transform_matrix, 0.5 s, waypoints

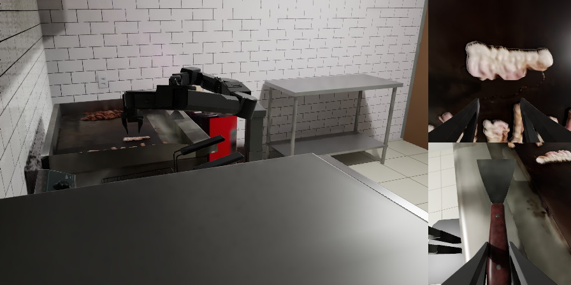R 429 -106 463, 5 75 -66, 100 -8 -2, 24. L 653 221 424, 2 -14 -99, -99 -11 0, 50. Base. Camera 516 1983 995, -14 -93 -34, -99 14 0
right matrix: 0.067 0.997 0.047 0.429 0.652 -0.079 0.754 -0.106 0.755 -0.020 -0.655 0.463; gripper: 0.024
left matrix: 0.108 -0.994 0.017 0.653 -0.984 -0.109 -0.141 0.221 0.142 -0.001 -0.990 0.424; gripper: 0.050
base: 0.000 0.000 0.000

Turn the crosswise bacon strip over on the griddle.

right matrix: -0.001 1.000 -0.001 0.584 0.738 0.001 0.674 -0.120 0.674 0.000 -0.738 0.486; gripper: 0.000
left matrix: 0.108 -0.994 0.016 0.653 -0.984 -0.109 -0.141 0.221 0.142 0.000 -0.990 0.424; gripper: 0.049
